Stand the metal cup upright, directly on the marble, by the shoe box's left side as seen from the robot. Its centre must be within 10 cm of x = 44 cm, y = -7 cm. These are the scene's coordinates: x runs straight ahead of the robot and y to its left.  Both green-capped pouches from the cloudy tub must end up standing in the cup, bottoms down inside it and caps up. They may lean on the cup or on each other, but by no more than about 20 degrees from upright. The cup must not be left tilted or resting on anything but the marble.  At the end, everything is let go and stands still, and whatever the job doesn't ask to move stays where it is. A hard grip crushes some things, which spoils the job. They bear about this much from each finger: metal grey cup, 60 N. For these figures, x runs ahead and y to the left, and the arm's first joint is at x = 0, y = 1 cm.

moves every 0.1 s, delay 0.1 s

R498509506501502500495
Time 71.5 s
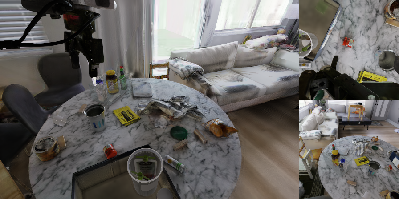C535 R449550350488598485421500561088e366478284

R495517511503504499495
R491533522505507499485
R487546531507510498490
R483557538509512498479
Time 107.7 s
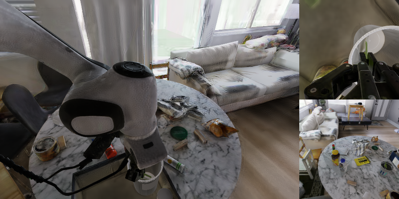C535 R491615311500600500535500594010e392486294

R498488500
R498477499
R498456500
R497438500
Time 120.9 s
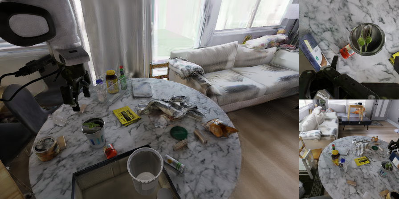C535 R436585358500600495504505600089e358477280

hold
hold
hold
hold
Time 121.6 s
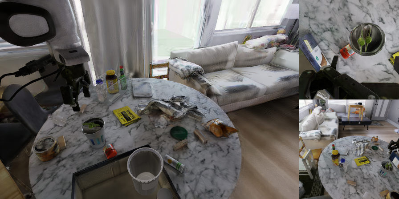C535 R436585358500600495504505600089e358477280

done
